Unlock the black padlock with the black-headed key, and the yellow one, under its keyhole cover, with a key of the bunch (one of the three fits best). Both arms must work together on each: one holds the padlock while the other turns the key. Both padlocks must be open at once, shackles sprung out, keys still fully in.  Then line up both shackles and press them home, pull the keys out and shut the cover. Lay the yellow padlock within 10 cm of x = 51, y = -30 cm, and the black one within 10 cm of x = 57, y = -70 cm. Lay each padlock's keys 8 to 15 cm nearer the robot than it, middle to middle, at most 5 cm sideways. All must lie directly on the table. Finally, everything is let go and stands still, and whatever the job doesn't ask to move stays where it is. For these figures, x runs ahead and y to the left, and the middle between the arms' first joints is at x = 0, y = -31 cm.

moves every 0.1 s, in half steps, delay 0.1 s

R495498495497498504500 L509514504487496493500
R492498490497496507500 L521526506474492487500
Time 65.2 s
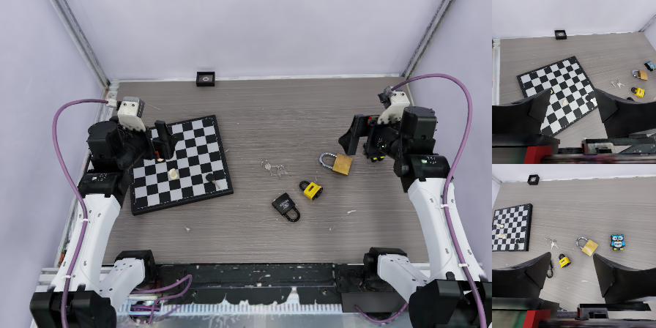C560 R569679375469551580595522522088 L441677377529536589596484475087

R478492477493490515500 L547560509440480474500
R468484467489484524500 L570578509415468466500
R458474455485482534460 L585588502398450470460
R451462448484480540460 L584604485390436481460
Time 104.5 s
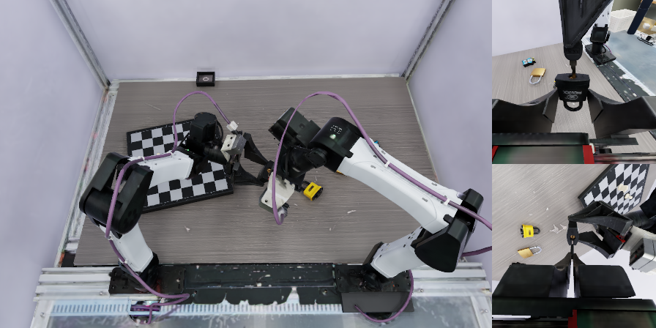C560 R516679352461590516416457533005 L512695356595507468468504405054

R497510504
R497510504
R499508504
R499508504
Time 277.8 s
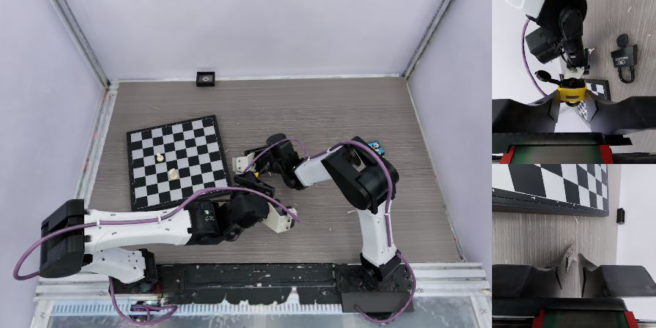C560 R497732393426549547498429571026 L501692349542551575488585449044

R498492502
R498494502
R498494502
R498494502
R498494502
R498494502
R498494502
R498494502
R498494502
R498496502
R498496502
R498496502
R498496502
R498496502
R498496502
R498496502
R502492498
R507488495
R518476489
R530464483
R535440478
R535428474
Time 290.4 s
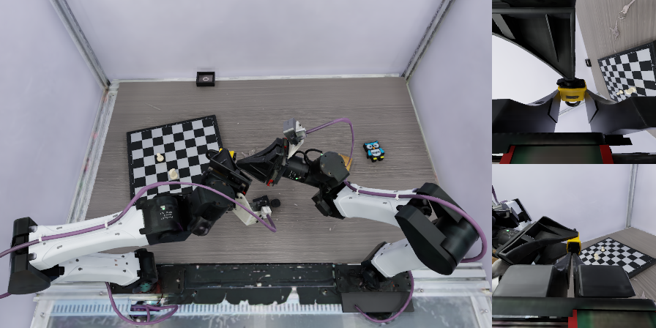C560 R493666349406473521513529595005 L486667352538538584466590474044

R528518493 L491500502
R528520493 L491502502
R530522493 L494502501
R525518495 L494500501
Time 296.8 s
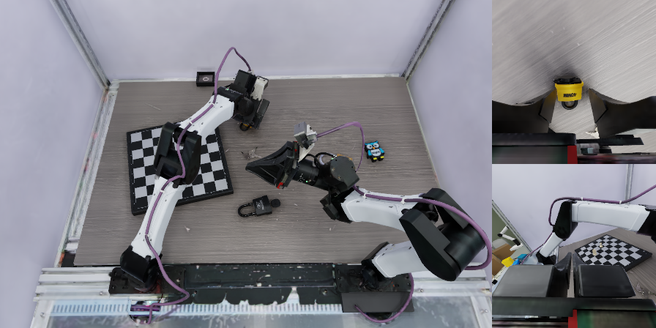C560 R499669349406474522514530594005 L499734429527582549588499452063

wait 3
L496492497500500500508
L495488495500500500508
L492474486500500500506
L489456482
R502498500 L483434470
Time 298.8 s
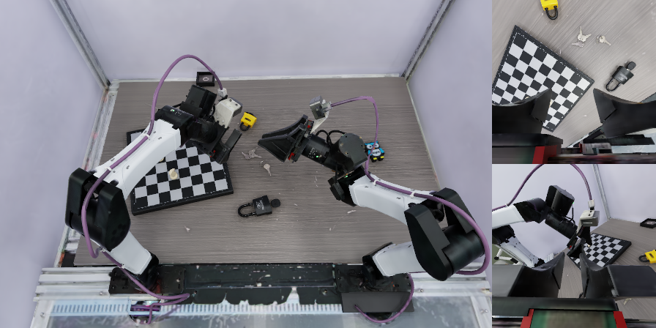C560 R508666369412480543529551581033 L475698375534586539573503431082

R539490554475518505500 L497502377483538515500
R535492551477518506500 L510516392483538515500
R533494549477518506500 L520524404485538515500
R530498546478516506500 L535534421485536515500
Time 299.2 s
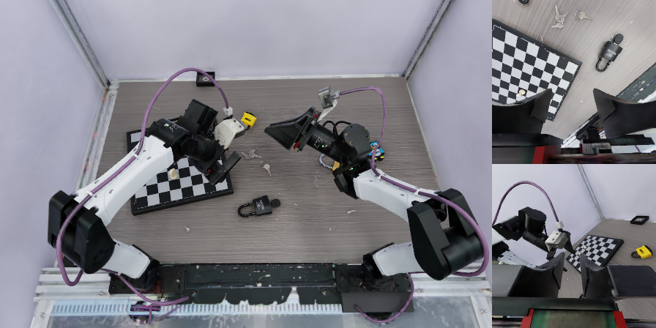C560 R512664375415482550532558575033 L476697361535588531561503421082

R528498546478516506500 L547540434487534514500
R524502543481514505500 L560548450487532514500
R521504541483514505500 L568562464487532516500
R520506536485512503500 L579576480489530516500
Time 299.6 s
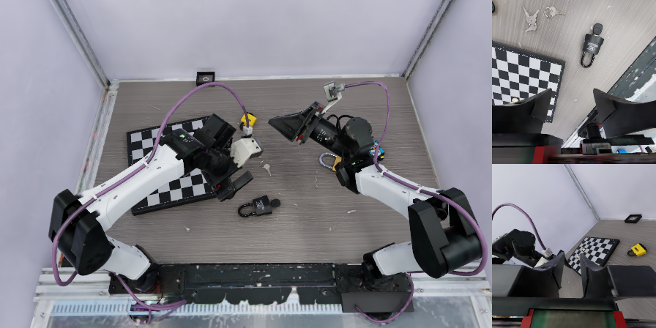C560 R515663380418484556535563569033 L485700351536591521547502412082

R516506534485512503500 L589576492491530515500
R515504529487510504500 L589570505497526507500
R514502525489510504500 L587566514501522504500
R512502521491508502500 L566558519504516501500
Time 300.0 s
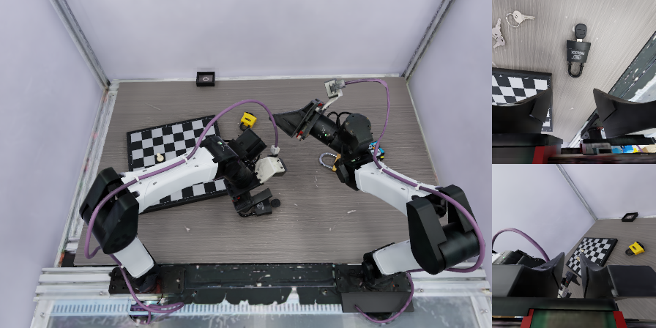C560 R515664383420485559536567565033 L497715347530595509534498406082

R513502519494508501500 L550548518504510499500
R511500516496506501500 L534528517504508499500
R512502514496506501500 L522514514504506499500
R512502514496506501500 L513512507
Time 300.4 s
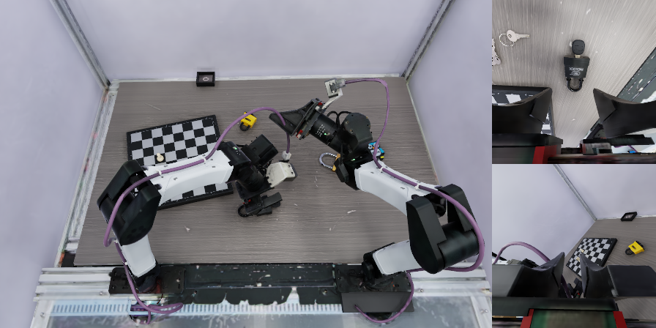C560 R515664383421486560536568564033 L502720349532594509531499405082

R510500512496506501500 L507510503499506504500
R507500507 L506512503499506504500
R503500505 L504512501499506506500
L504510501499504504500
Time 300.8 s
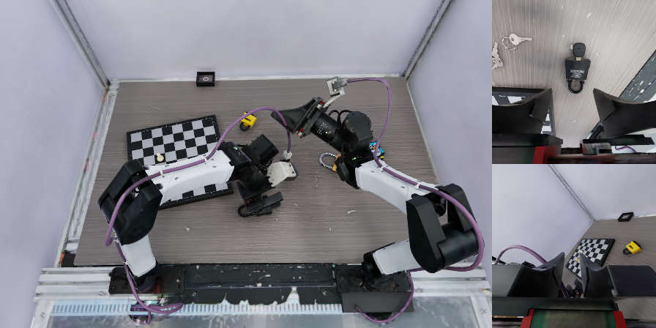C560 R517664385423487562538569562033 L503721350532594509530499405082

L504502501
L502496502
L502494502
hold
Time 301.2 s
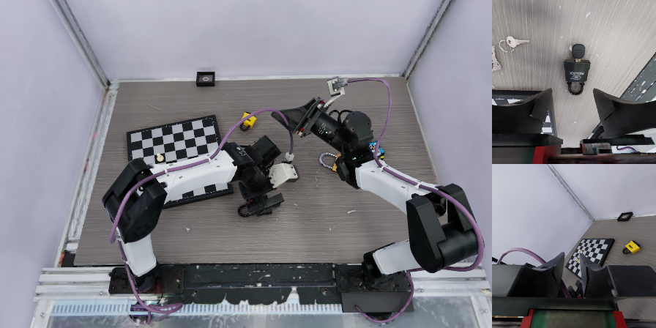C560 R517664385423487562538569561033 L504721350532594509529500404082

L496500499
L494502497
L494502497
L496502497
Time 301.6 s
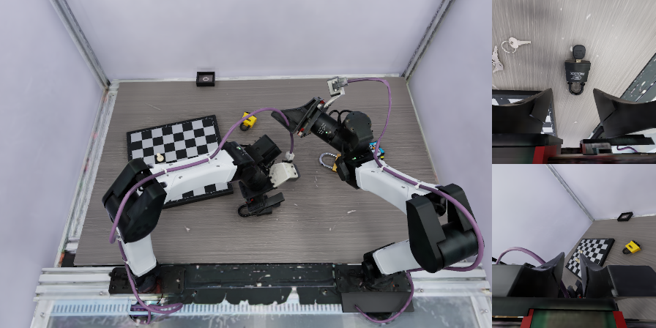C560 R517664385423487562538569561033 L504721350532594509529500404082

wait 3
L501510496500502502500
L503518493
L510536492500504502500
L514550490498506502500
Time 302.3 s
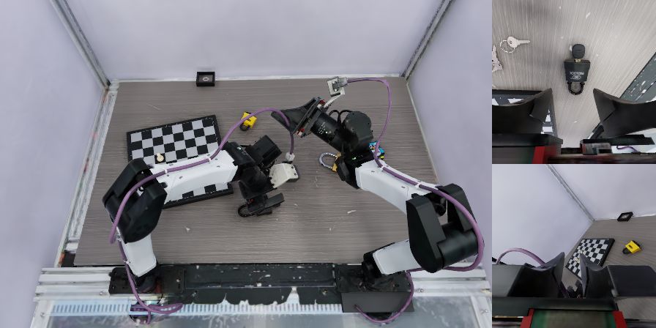C560 R517664385423487562538569561033 L504722350531595509528500404082

L514556492
L509554494
L509544496
L511534498
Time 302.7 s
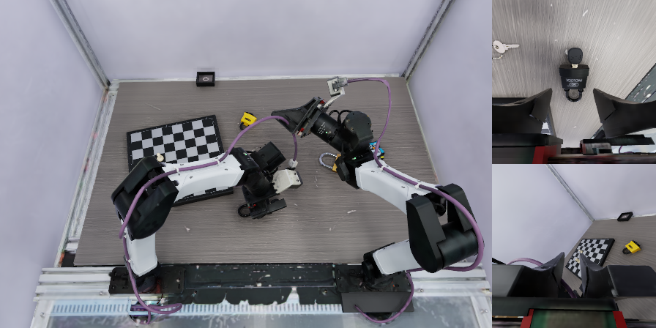C560 R517664385423487562538569561033 L505728349530595507527499404082

L510532500
L509532498
L505530497
L503530494
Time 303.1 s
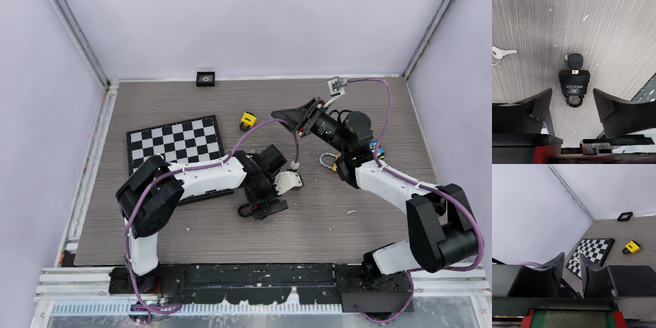C560 R517664385423487562538569561033 L507731349531595508526500403082

L503528496
L503524496
L501522496
L499518494
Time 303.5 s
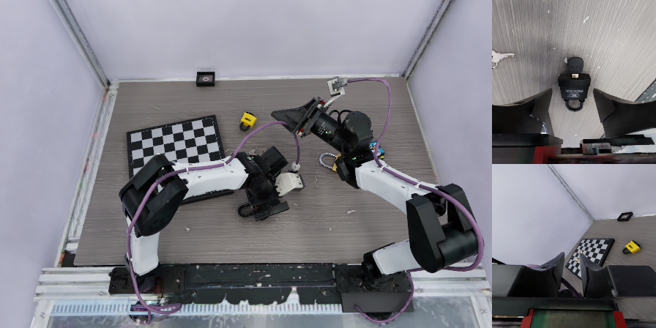C560 R517664385423487562538569561033 L508733349531595508526500403082

L497514493
L497514493
L495514493
L497512495
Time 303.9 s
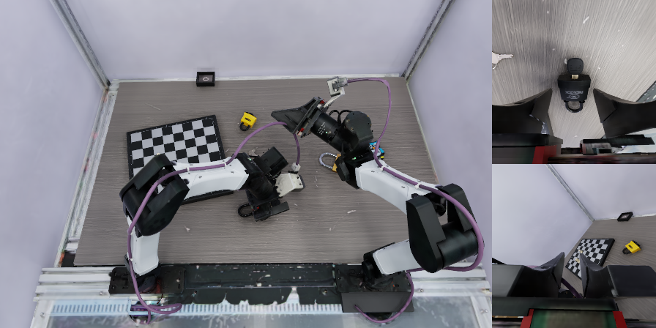C560 R517664385423487562538569561033 L508733349531595508526500403082

L498508498
L502504498
hold
hold
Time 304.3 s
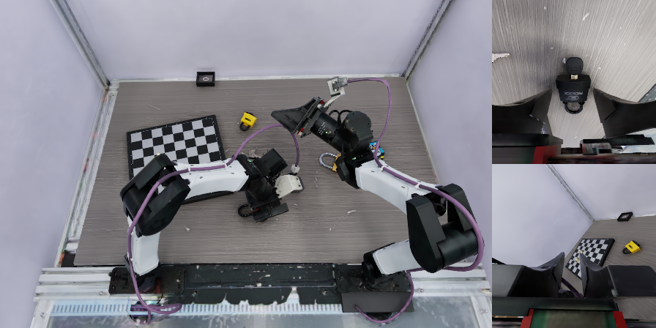C560 R517664385423487562538569561033 L508734349531595508526500403082

hold
hold
hold
L498500500500502500460
L498500500500502500460
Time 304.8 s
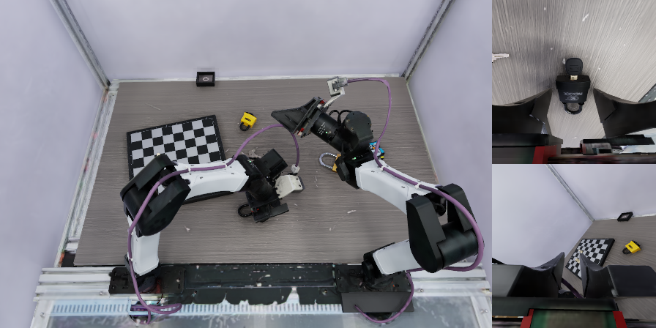C560 R517664385423487562538569561033 L508735349531595508526499403071

L498500500500502500460
L500500500500500500460
L500500500500500500460
L500500500500500500460
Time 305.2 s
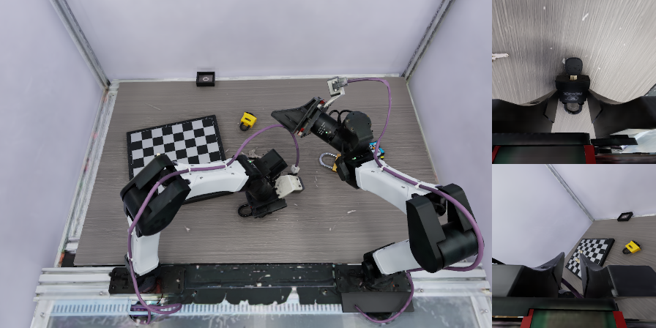C560 R517664385423487562538569561033 L508735349531595508526499403053

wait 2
L500498500
hold
L500482500
L500466500
R502500500 L494434497500498498490
R506502501 L487402493500494498490
R512506502502502498500 L476374489503484494490
R519510506 L473348491509474485490
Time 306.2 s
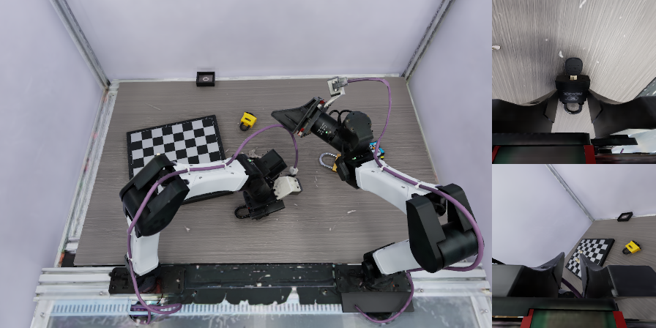C560 R517664386423487563538569561033 L504732346526597504527497404053

R524516504501502496500 L472340497512460480490
R524522503501502494500 L467348500512450478490
R523528498499502494500 L464366509508440479490
R521532496500502492500 L466380518506432479490
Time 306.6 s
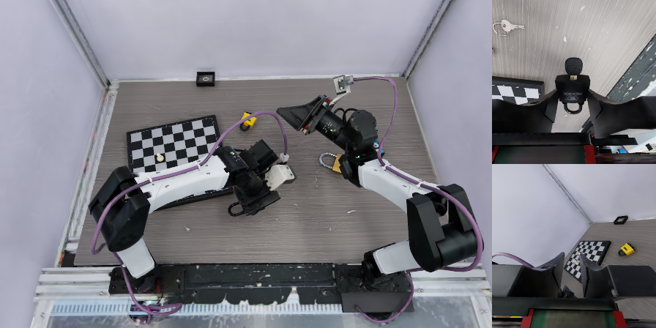C560 R521663387425486564539568562033 L501715344532594512540498409053

R522536492500502492500 L473386538507422475490
R522540490498502491500 L483384556510416471490
R521540486498502491500 L499380579511408461490
R519534483500502492500 L510380596514404456490
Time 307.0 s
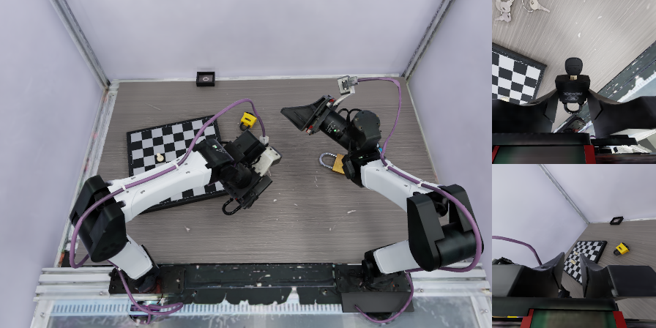C560 R523665388425487565541568561033 L496705346531593521568494427053

R518532479500504490500 L520384618514396448490
R517528477502504490500 L527384635517390442490
R515524474502504490500 L539384660519384432490
R515528476500504492500 L547388682520380426490
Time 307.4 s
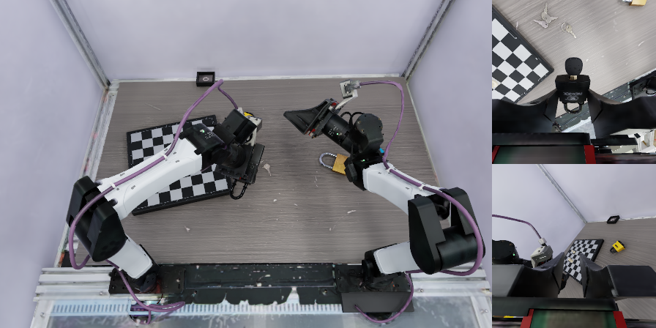C560 R525667387426487566544565562033 L497694361531586540594479471053

R515534476498506491500 L547388702522374417490
R515536474496506491500 L542380718523370409490
R509534483496506491500 L531370710528378406490
R501532492496508491500 L523358700534388407490
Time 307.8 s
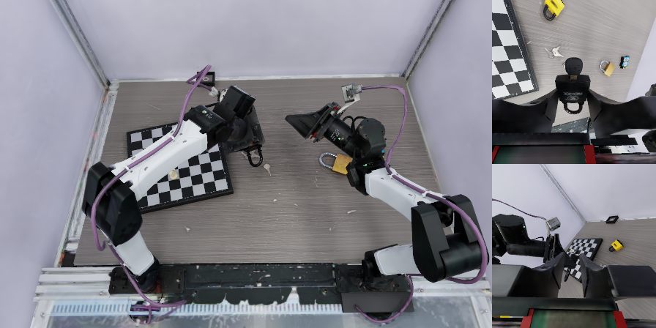C560 R526667384426488566546563563033 L502690386525577559585454525053

R486530512494508491500 L514368651533416425490
R473530525493506493500 L507378611532440441490
R466526528493504493500 L504392574530462459490
R468518531495504495500 L502402553528476471490
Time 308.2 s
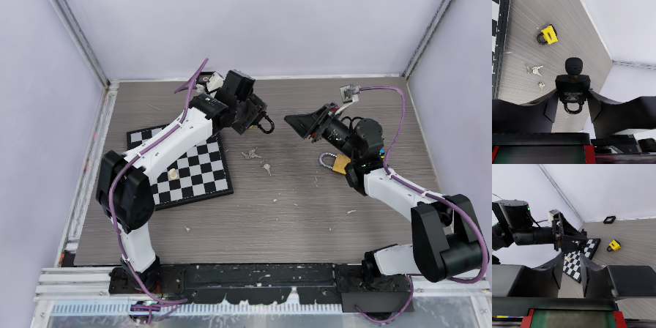C560 R525669386427490568548563561033 L504686399521569569562436545053

R482508519499504496500 L501408547527482477490
R490504508 L500410545526486481490
R495506503 L500410543526488482490
R496508501 L500410543528488483490
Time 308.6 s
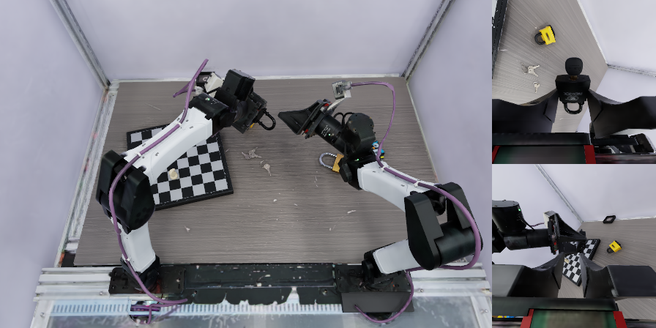C560 R522670389428491568549563560033 L504684400520568570558434548053

R496508501 L501418539525490484490
R496508499 L499440528521492488490
R496508499 L499462514512496492490
R498506500 L499478504507498495490
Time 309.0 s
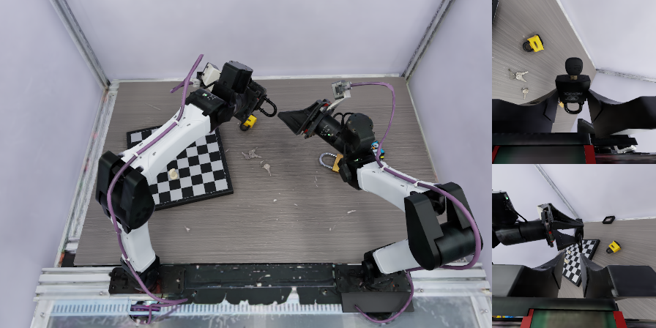C560 R522670389428491569550563560033 L504676406520560578551426544053

R500506500 L500484498
L501488496
L499490494
L499490494
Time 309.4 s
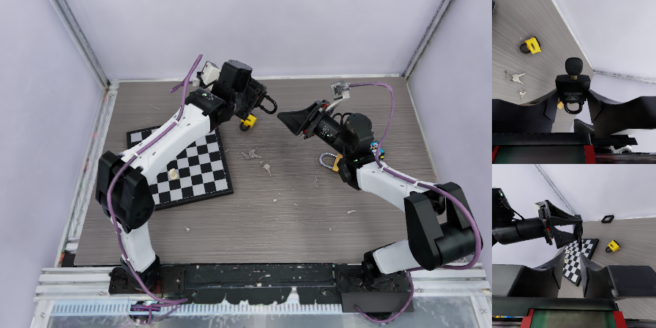C560 R522671389428492569550563559033 L504675407520559579550425543053

L499492494
L499492494
L499494494
L501498494
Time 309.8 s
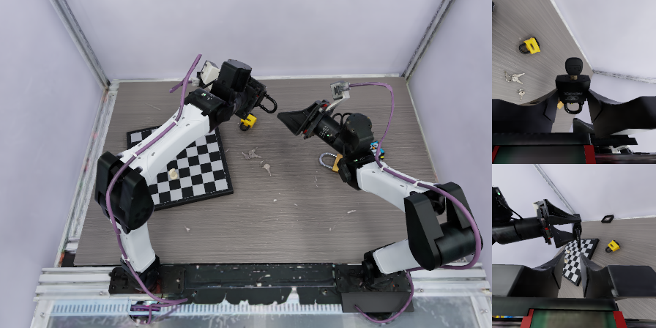C560 R522671389428492569550563559033 L504674407521558579550424542053

L501504496
L501510496
L500510498
L502510498
R497500504502500498500 L500510498
R494502509505500497500 L500510498
R489506516509498494500 L500510498
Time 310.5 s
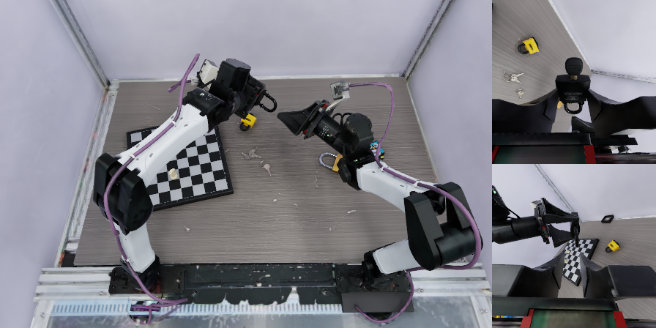C560 R522671389428492569551563559033 L504673406521557579549424542053

R485506524514498490500 L500510498
R485500526518498491500 L500510498
R485492524522498492500 L500510498
R486484518520498494500 L500510498
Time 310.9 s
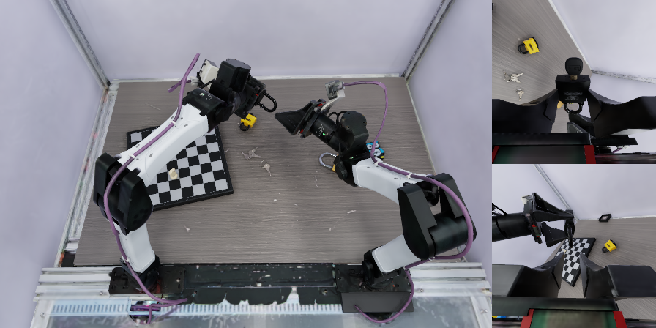C560 R520675393428494569553559561033 L504673406521557579549424542053

R488482512515498497500 L500508498
R486480512513498498500 L500506500
R481480515510498500500
R480484519508498500500
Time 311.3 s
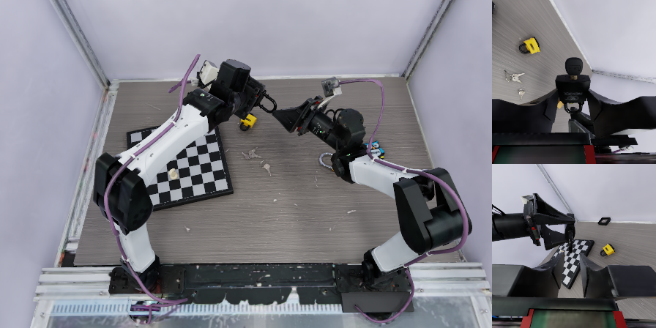C560 R518674395427493568554555564033 L504674406521558579550424542053

R480486521506500501500
R482486521
R482488521
R486490518
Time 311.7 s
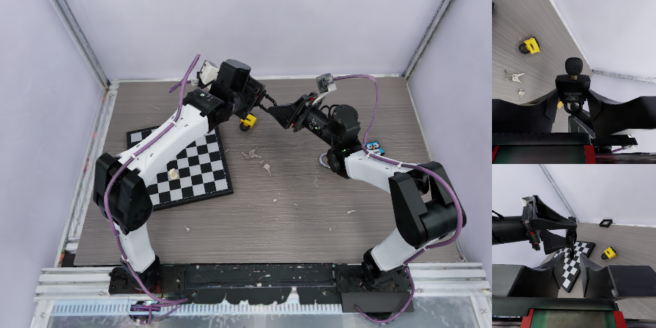C560 R515673397426492567553554565033 L504674406521558579550424542053

R491490515
R496492509504502501467
R497492507504502501467
R497494506504500501480
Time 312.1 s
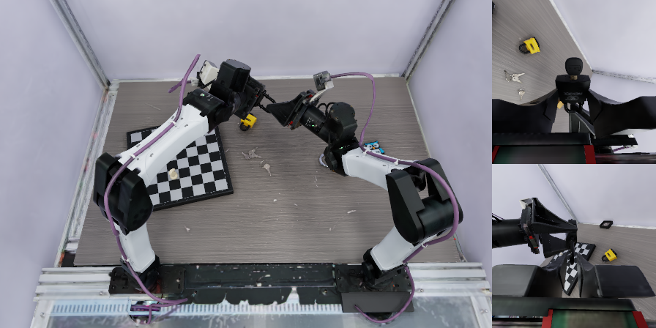C560 R514673398427492567553554565008 L504674406521558579550424542053

R497494504504500501493
R497494506504500501493
R497494506504500501493
R497494504
R499494504
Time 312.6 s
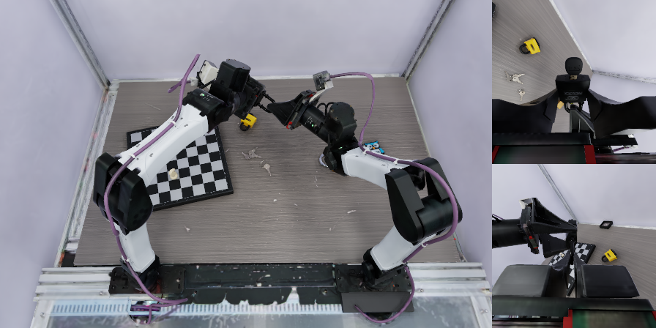C560 R514673399426492567553554565008 L504674406520558579550424542053

R502494502
R502494502
R499492504 L505502497498502500490
R497492506 L509502496
R493490507 L512504492496506499490
R490488508 L517504487496506499490
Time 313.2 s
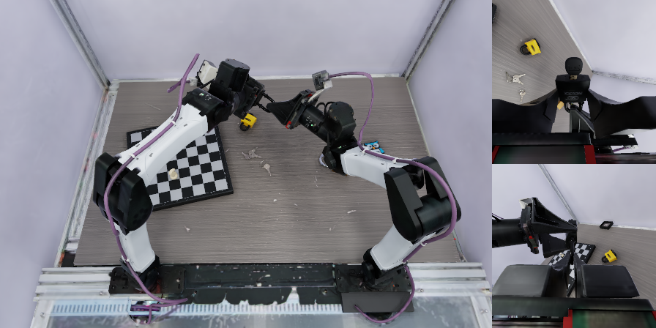C560 R513673399426491567553553566008 L503674407520558579550424543053

R490488510 L521506486496508499490
R490486510 L526506481496510499490
R493486507497502506493 L528506481496510499490
R495488505494502509493 L530508479494512499490
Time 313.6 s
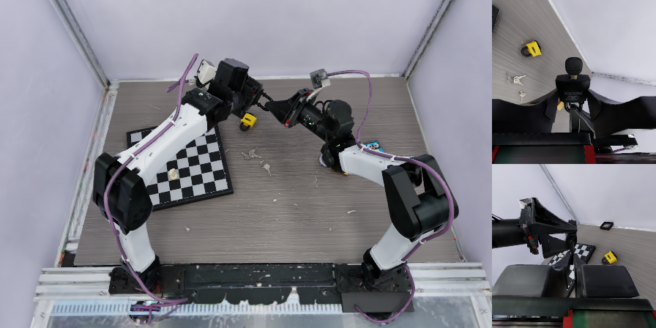C560 R512673400426491566553553566008 L502673407518557580549424543053

R495488503490500512493 L531508477494512499490
R495488503487500514493 L531508475494512499490
R495488503487500516493 L533508476494514499490
R495488503485500515493 L533508476494514499490
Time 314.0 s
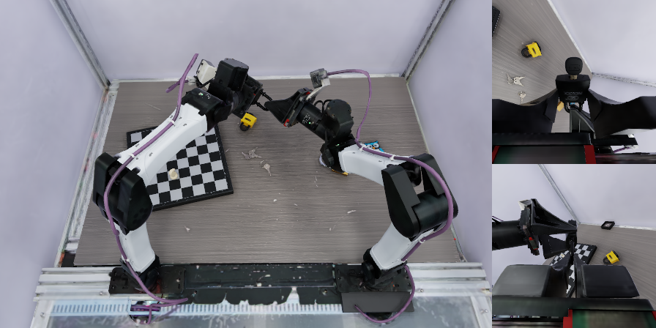C560 R512673400426491566552556565008 L502673408518557580549424543053

R497486504484500517493 L533508476494514499490
R497486504484500517493 L533508476494514497490
R497486504484500517493 L533506476494514497490
R497486504486500518493 L533506478494514497490
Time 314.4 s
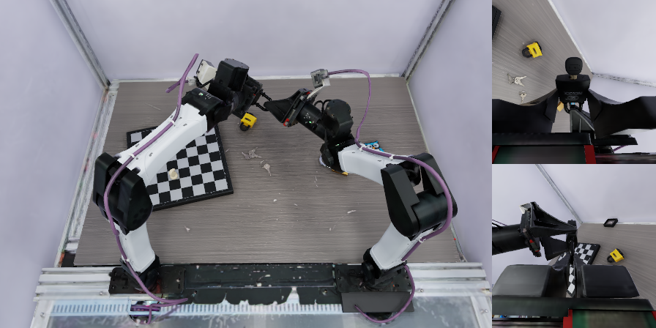C560 R512673400426492567548562562008 L502674407518557580550425543053

R498486502489500514493 L530506479494512497490
R498486502490500512493 L526506481494512497490
R498488502495500507493 L519506487494510497490
R497488504499500506493 L519506487494510497490
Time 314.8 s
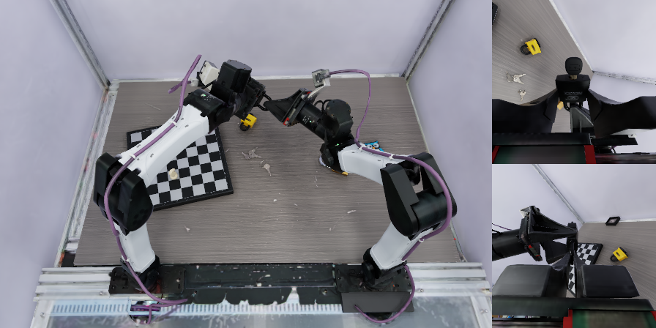C560 R511672400426491567546566560008 L504674406519558580550425542053

R497488504502500502493 L519506485494510497490
R497488504504502501493 L521506486494510497490
R497488504507502497493 L521506486494510497490
R497488504509502496493 L521506484494510497490
R497486504511502494493 L523506484494512497490
R497486504514502492493 L523506484494512497490
R497486506514504492493 L524506482494512497490
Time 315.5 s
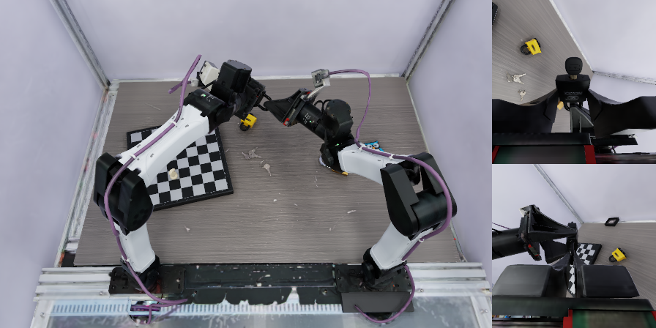C560 R511672400426491567547564561008 L504674406519558580550425543053

R497486506514504492493 L524506482494512497490
R497486506511504494493 L526506481494512497490
R495486505509502496493 L526506481493512497490
R495486505507502497493 L526508481493514497490
